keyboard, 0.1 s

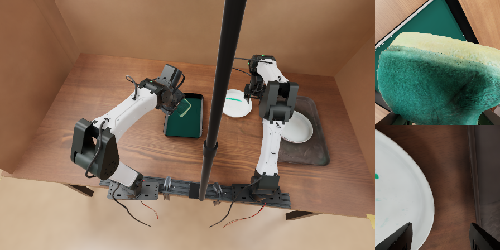R 359 800 624, 21 97 -9, 92 -22 -33, 49. L -35 673 514, 20 85 48, 58 -50 64, 48. Camera 870, 2 86 52, 100 -2 0

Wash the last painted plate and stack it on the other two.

R> f2 L> x4
